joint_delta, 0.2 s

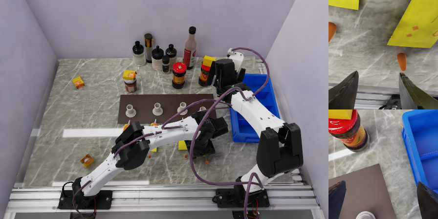R joints 14 90 68 -13 27 20, 444 -256 191, 83 -25 -50, -31 -95 -4, 80. L joints -68 138 122 -72 -2 -82, 152 -149 44, 5 -3 -100, 24 -97 4, 48. Camera -181 1 957, 53 -1 -85, -1 -100 0

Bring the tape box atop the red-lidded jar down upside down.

R540613502836613396501 L542298283581417572499
